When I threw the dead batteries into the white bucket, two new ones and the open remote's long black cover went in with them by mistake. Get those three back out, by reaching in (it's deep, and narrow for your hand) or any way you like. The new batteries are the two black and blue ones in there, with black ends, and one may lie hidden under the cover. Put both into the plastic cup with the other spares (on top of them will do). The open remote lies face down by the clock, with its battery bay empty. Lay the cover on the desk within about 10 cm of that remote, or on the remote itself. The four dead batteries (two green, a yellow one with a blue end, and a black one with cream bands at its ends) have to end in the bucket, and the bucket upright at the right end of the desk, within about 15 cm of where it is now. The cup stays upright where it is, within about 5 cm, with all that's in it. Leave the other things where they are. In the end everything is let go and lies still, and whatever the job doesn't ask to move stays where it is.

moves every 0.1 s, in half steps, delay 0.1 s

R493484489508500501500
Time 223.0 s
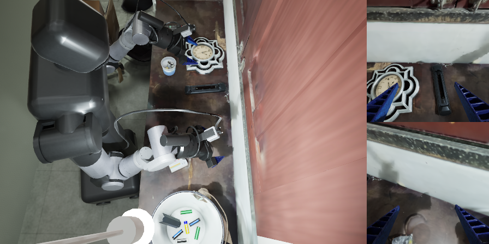C568 R537730318576560525533497406104e435723289 L518725425584555501501500400103e410724420

R486470477516500499500
R479448454524504498491e488488433
R472436444530504498491e484482413
R472428436530502498489
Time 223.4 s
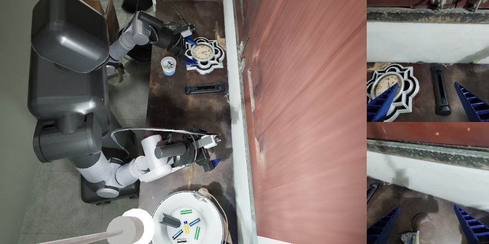C568 R533723314576555534534512407098e433722282 L518725425584555501501500400103e410724420

R470428436532502498493
R471430430530504500490
R471436428530506504493e484474441
R475450432524506508491e486472441
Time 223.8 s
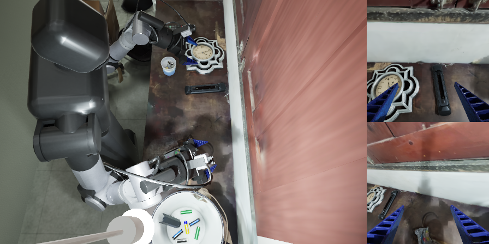C568 R526708302576545547534534412086e431718271 L518725425584555501501500400103e410724420

R476464436515506509494
R476474440511508511492
R476480438509508513494
R476486436505508516492e480456439
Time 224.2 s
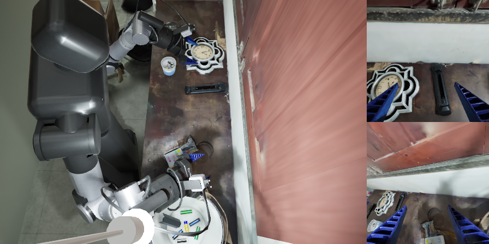C568 R520700289574546549526548416075e428711259 L518725425584555501501500400103e410724420

R478492434501510520494e473446432
R476506434495512522492
R476512436492514524494
R478514438488514523493e475440448
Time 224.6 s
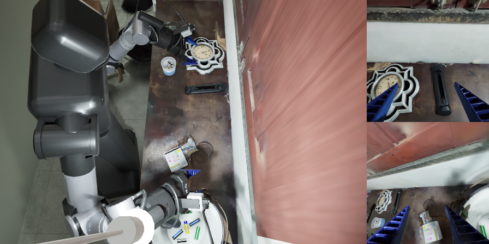C568 R516700277570556544513550414066e425703249 L518725425584555501501500400103e410724420

R480518439486514523500e470430446
R476522436486514525495
R478520438486516525500
R478518438484516523495e482436467
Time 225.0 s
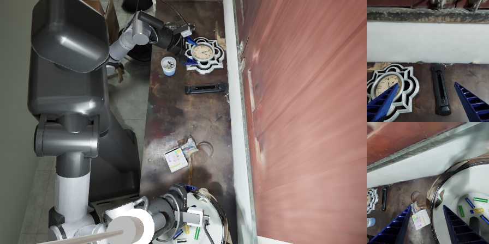C568 R510704263561574529493541409059e421690240 L518725425584555501501500400103e410724420

R480516441485514521500e476432468
R487512461491510513500
R490508469491510509500
R488508465491510511500e487458485
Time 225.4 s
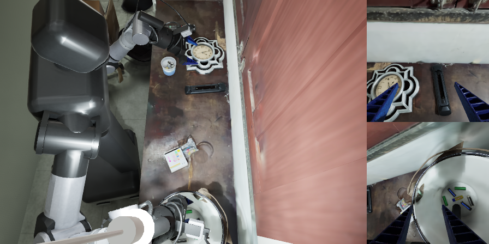C568 R508707254555581518482533407056e418681235 L518725425584555501501500400103e410724420

R488508467491508511500e485452485
R488508471493508510500
R492506477494506506500
R495504482494506506500
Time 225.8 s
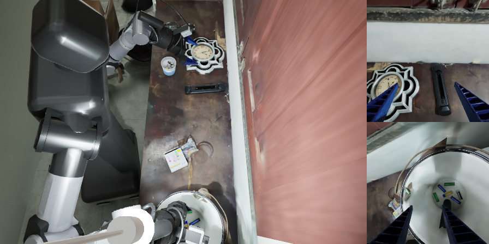C568 R505709248550586510474526407056e417674233 L518725425584555501501500400103e410724420

R495502486496504506500e492468493
R495502488498502504500e490468493
R495502486496504504500
R497502490496504504500
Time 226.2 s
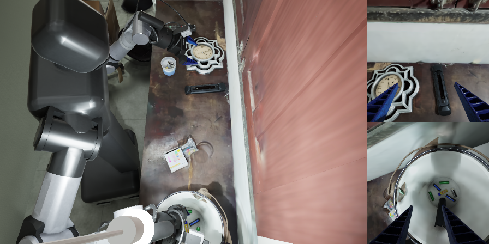C568 R504709245547588506470522407056e416670232 L518725425584555501501500400103e410724420

R497502490
R497504492498502504500
R498502496e496484498
Re494486498
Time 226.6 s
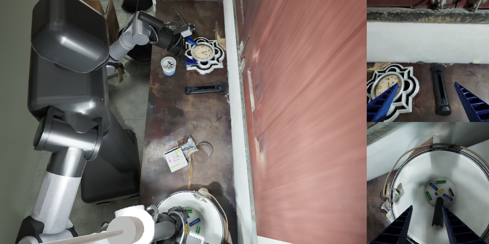C568 R504709244546589504469520407056e416668232 L518725425584555501501500400103e410724420

hold
hold
hold
R492520501502498506500
R484540501503498514500
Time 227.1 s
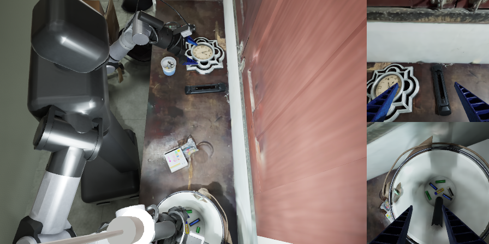C568 R503710244545589504469520407056e416667231 L518725425584555501501500400103e410724420

R478558503505498520500
R476562504507498520500
R474564504507498522500
R474564502504498524500
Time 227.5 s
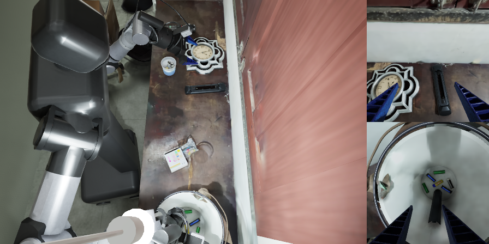C568 R499721244532594508467519408056e418666231 L518725425584555501501500400103e410724420

R474562504504498526500
R474560504504498526500
R484536501501498516500
R484530503497498522500
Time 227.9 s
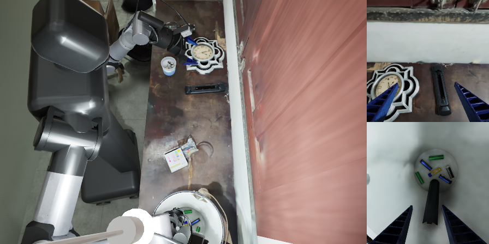C568 R494733245516598511465516408056e424663230 L518725425584555501501500400103e410724420

R482532505496498528500
R486524501497500520500
R486520501497500518500
R486520505499498522500
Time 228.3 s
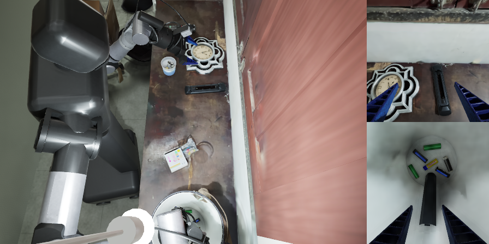C568 R491738246498600508464507407056e433658230 L518725425584555501501500400103e410724420

R486520503497500520500
R490514501497500514500
R492512503499500510500
R492510501499500508500
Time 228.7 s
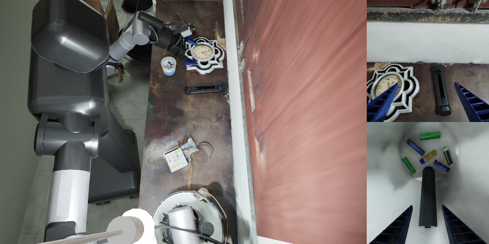C568 R489741247488599507464502407056e440656231 L518725425584555501501500400103e410724420

R490510501499498508500
R492510501499498508500
R492510501501500508500
R494508502502500506500
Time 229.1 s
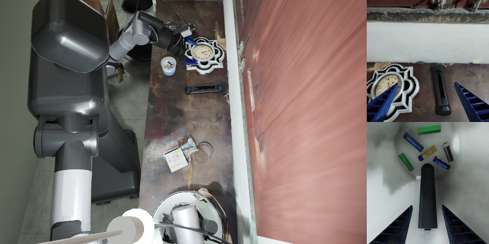C568 R487743247482598507465500406056e443657232 L518725425584555501501500400103e410724420

R496506502
hold
hold
hold
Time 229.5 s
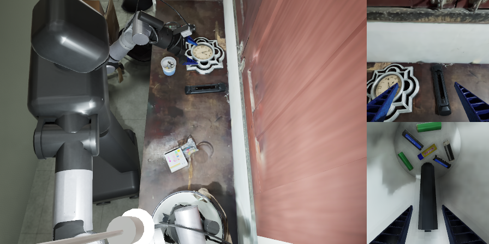C568 R487744247481598507465500406056e444658232 L518725425584555501501500400103e410724420

R496516500
R494526500
R496522502
R498518502
R500516502
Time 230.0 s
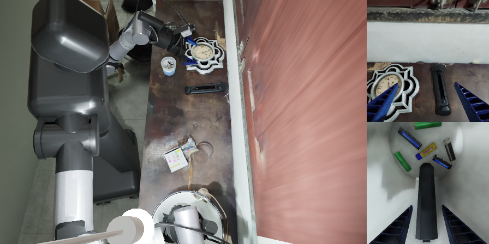C568 R486748247481598507465500406056e444660232 L518725425584555501501500400103e410724420

R500514502
R500512500
R500512500
R500512502
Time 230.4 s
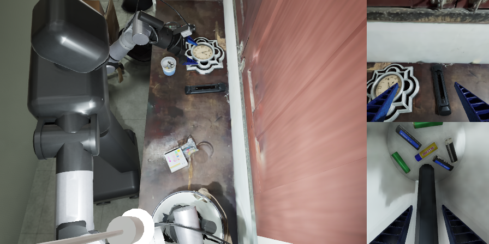C568 R486751247480598507465500406056e443662232 L518725425584555501501500400103e410724420

R500512502
R500510502
R502504500500502500460
R502502500500502500460
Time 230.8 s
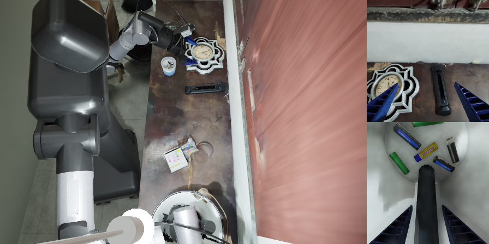C568 R486753247481598507464500407042e443663232 L518725425584555501501500400103e410724420

R502500500500500500460
R500500502500500500466
R500500502500500500466
R500500500500500500466
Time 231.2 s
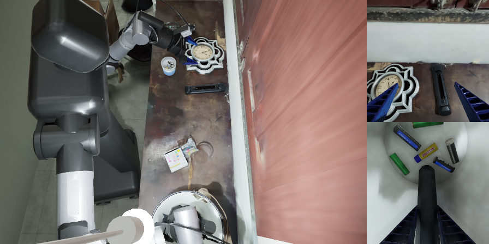C568 R486753247481598507464500407035e443662232 L518725425584555501501500400103e410724421

R504478498 L500500498498500500500
R508454499502500498490 L498498496496502500500
R516436497511502491490 L498498496494502500500e493492540
R516432499519504485490 L498498498494500502500e493488552
R512452495513504489490
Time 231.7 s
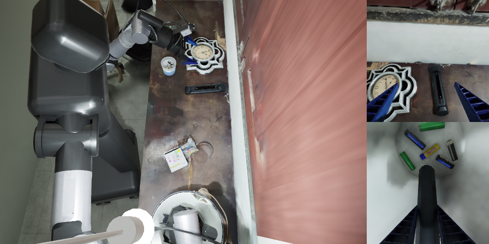C568 R488741248486598516463510408035e440658231 L518725425583555498501496400103e409723425

R514452497515504485490 L500498494496502500500
R518438503525506480490 L498498494494502500500e496490530
R514456499517506487490 L500498500e494488536
R514456501513506487490 L498500496496502502495
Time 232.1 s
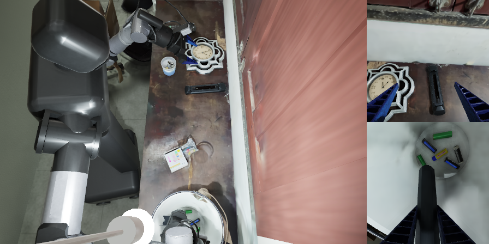C568 R491732248497596528462525411035e433658230 L518724424584555496500493400103e409722429

R516438507517504481490 L499498490492502501495
R516444505515504481490e470494498 L498498496494500502500
R515444509509506481490e470490498 L498498496494502502500e499492518
R513436513503506480490 L498496494492502499500e497492522
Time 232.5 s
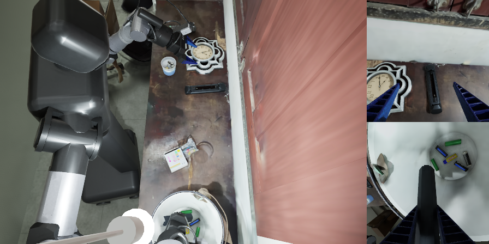C568 R493721249508592538463538415035e429659230 L517724422583555493499489401099e409721431

R515430519503506478490 L500496496492502499500
R509454513503504486490 L498500496494500502500
R510460523505502486490 L500498498494500502495
R513452539505504482490e472496502 L499494492490502501495
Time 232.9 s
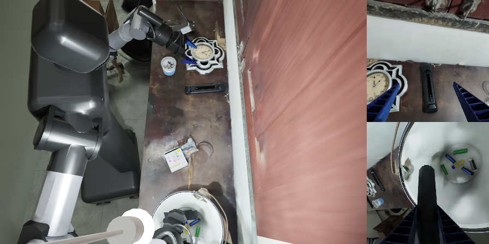C568 R496709253522589540465546418035e422660230 L517723421583555488497483402096e409720434

R515448541505504480490e472494502 L498494494490502501500
R513462547509502483490 L499496492488502501500
R514470557515502485490 L499494490486502501500
R516478567521502487490 L499492490484502501494
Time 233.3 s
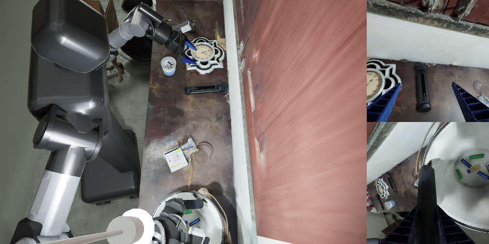C568 R499701263534582546469556423035e418662230 L517722418582554481496474404094e409720434

R517484569523500488490 L497492488482504501494e499496510
R513494569523498490490 L497494488482504503494e499494512
R513498569525498492490 L499494492484502503500
R511502571524498494490 L499492488482504503495
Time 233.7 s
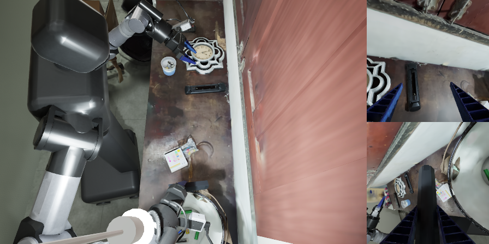C568 R503699278541570559474571434035e417668232 L516720415581552472493461408086e409719435

R511506571524496494490 L497492486480504503500
R511506573524496494490 L499492488480502503495
R511506571522498493490 L499492486480504503500
R509504571520498493490e505550516 L499490484480504503495
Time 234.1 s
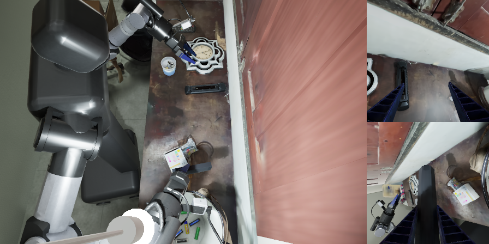C568 R506700292543556570479582447035e417676234 L515718412578549462491448415080e410719435

R509504571520498493490e507552518 L499490486480504503500
R509502573519498491490 L497490484480504503495
R507504573517500493490 L499492486478504505500
R505502573517500493490 L499490484478506505495e501496508
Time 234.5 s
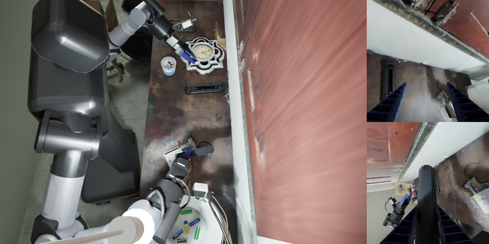C568 R508701307546544577483590459035e418684237 L515716408576544452489435425074e411719435

R505502573515500493490 L499490484478506505500e499496510
R505502573513500493490 L499490482478506505495
R505500573511500493490 L501490484476504502500
R503500572511502493490 L501488482476504502495
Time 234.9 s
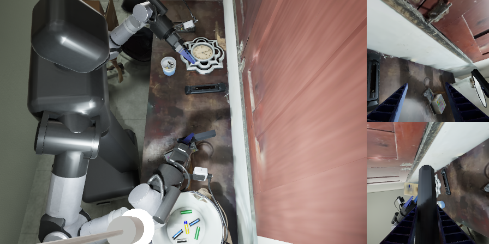C568 R510701321549534580488594467035e419691240 L514713404572536441488423438068e412719435

R503500572509502493490e512536523 L501490482476506504500
R501498574509502493490e516536523 L501488482474508504495
R501494574509502493490 L501488482474508506500e504498504
R499498574507502492490 L501488482474506506500e504496506
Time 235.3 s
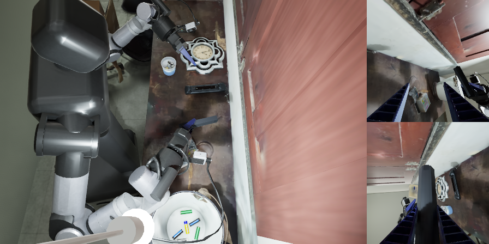C568 R512702333553528580492596472035e421697244 L514711400568528433487413452063e413720433

R501496574507502492490 L501488480476506504500
R499494574507500492490 L501488478474508504495
R501494574507500492490 L503486478472510506495
R501494574506502494490 L505488478472510506495
